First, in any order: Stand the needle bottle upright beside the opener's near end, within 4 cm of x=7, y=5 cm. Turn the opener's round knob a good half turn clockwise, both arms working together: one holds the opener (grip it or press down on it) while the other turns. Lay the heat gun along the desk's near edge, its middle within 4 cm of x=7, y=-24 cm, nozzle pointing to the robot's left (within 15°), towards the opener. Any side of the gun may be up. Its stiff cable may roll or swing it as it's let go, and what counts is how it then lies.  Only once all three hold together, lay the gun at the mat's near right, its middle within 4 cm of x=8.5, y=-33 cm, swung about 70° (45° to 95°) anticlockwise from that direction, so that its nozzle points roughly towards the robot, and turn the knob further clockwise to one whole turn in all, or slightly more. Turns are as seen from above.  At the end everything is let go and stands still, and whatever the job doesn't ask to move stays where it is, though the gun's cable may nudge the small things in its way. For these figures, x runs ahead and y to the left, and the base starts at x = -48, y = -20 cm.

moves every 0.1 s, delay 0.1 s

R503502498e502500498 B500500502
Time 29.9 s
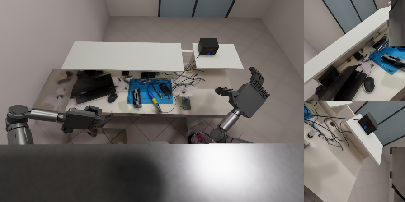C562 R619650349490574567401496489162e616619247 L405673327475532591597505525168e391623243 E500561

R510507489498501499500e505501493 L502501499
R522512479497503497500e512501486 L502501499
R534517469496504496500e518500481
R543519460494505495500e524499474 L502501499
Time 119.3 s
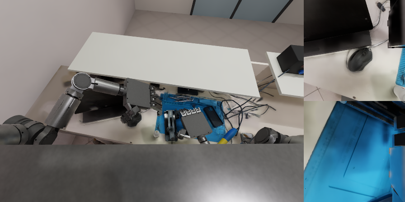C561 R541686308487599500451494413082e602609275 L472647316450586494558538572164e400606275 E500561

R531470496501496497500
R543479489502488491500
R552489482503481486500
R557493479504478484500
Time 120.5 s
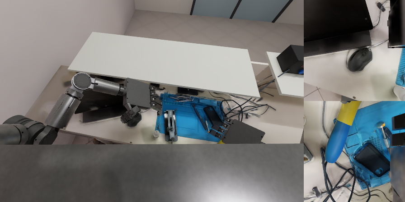C561 R602676283533592521524514404077e636586284 L477650313450586495559538571164e404609273 E500561

R513499495501495496500
R506499498500497498500
hold
hold
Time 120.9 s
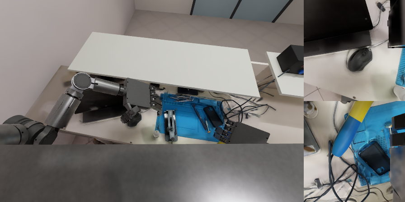C561 R606675282535590525532514406077e637584285 L477650313450586495559538571164e404609273 E500561

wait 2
R499493497
R499485495
R499474492
R499466490
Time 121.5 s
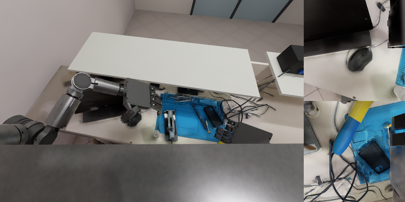C561 R606671280536590526533514406077e637581285 L477650313450586495559538571164e404609273 E500561

R499468491
R499471492
R499480495
R500487497
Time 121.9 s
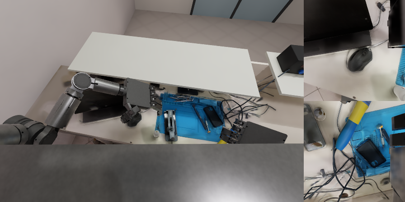C562 R606658276535590526533514407077e639575287 L477650313450586495559538571164e404609272 E500561

R500493498
hold
hold
hold
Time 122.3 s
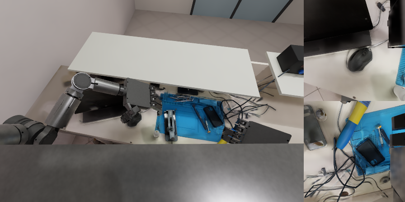C562 R606656275536590526532514406077e640573287 L477650313450586495559538571164e404609272 E500561

hold
hold
hold
hold
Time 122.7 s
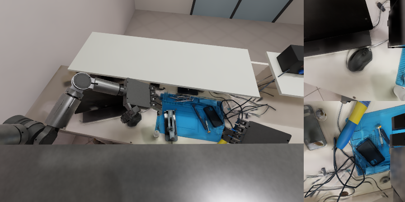C562 R606656275536590526532514406077e640573287 L477650313450586495559538571164e404609272 E500561

hold
hold
hold
hold
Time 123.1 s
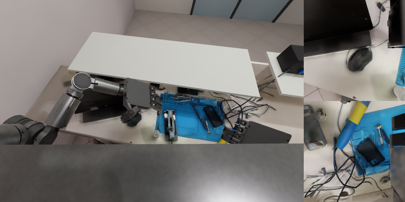C562 R606656275536590526532514406077e640573287 L477650313450586495559538571164e404609272 E500561

hold
hold
hold
hold
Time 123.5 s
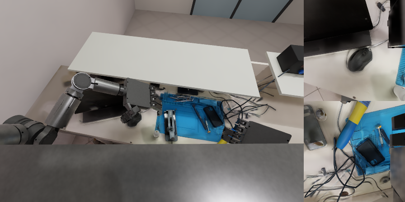C562 R606656275536590526532514406077e640573287 L477650313450586495559538571164e404609272 E500561

done
